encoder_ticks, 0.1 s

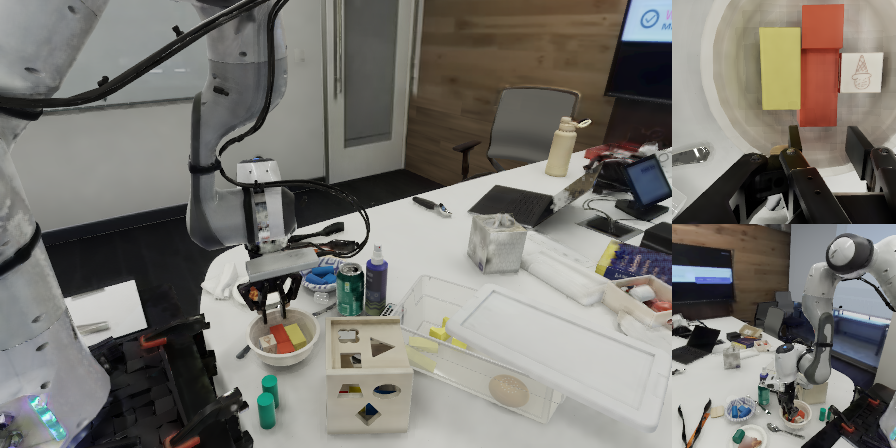R joints 10 40 7 -136 -58 169 -12, 382 172 64, -1 -9 -100, -99 11 0, 38. Camera 131 -511 636, 46 77 -44, 86 -52 -1
2157,2509,2124,497,1390,3974,1910,38

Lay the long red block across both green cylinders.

2173,2530,2109,514,1376,3970,1928,38
